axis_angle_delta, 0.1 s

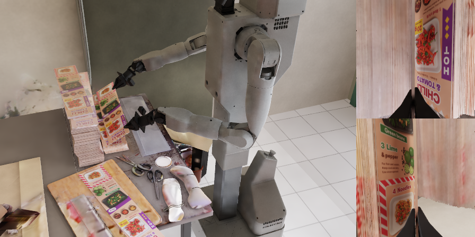R 535 -558 117, 83 34 -44, 47 -2 88, 3. L 558 -139 115, 80 -41 -43, -47 2 -88, 3. Base. Head 3 57. Camera 854 1542 1321, -27 -78 -56, -94 33 0

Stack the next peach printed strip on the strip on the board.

right position: -0.2 1.4 1.2; rotation: 0.25 -0.95 -0.17 0.3; gripper: 0.0
left position: -0.1 1.4 1.3; rotation: 0.21 -0.95 -0.24 0.4; gripper: 0.0
base: 0.0 0.0 0.0
